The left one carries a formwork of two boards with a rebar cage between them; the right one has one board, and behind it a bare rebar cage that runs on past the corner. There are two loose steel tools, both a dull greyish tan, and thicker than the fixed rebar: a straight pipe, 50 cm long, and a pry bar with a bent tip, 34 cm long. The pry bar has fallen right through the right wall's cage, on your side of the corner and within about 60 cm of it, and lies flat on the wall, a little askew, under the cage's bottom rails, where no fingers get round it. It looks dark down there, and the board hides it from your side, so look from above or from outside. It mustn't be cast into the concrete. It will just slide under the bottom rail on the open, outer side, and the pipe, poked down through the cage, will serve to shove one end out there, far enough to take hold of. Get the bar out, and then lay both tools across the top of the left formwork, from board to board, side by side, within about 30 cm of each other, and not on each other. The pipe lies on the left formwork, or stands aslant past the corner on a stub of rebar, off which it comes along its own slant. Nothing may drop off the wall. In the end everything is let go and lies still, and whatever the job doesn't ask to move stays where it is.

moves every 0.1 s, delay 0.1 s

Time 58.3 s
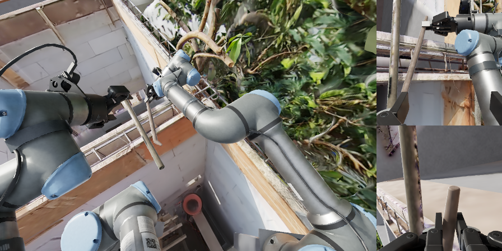C560 R427689397431557455552582523017 L437614336520577560571446545087

R487504494505499499490
R491504496504500499490
R496502498
R499502499
hold
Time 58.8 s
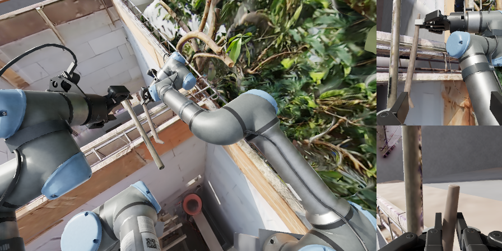C560 R422690395431560459553580528017 L437614336520577560571446545087

hold
R500500499500500500528
R500500499500500500528
R500500500500500500528
R499499500500500500521
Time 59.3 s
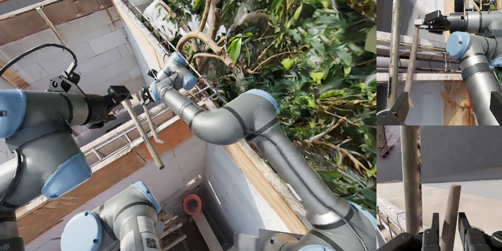C560 R423691395431560459553580528029 L437614336520577560571446545087

R499499500500500500509
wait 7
R503498502
R505496503
R512490507
R516483511
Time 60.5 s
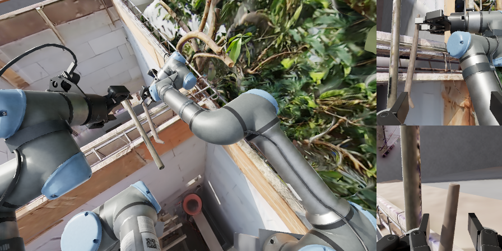C560 R424690396432560459553580528045 L437614336520577560571446545087

R523473515
R526467516
R527455512501500501519
R525448507501500501519
R521446502500500500532
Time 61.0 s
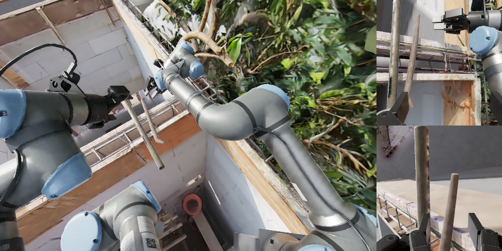C560 R434677401431560459553580528051 L437614336520577560571446545087

R519451501500500500520
R515460501500500500521
R513466501501500500512
R508478501500500500510
R505484501
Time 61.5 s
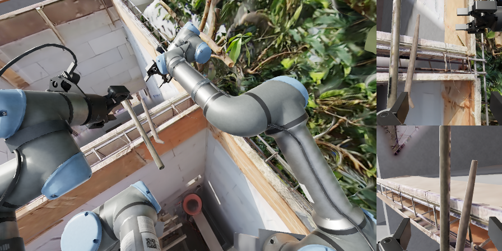C560 R441658401432560459553580528084 L437614336520577560571446545087

R503493501
R502495501
R501497501
R501498501
R500499500
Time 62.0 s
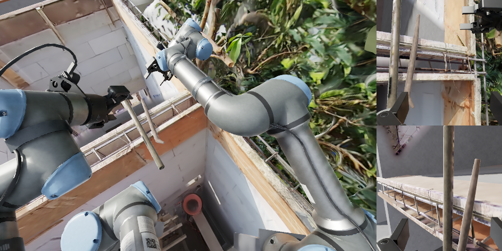C560 R442656401432560459553580528087 L437614336520577560571446545087

hold
hold
hold
hold
hold
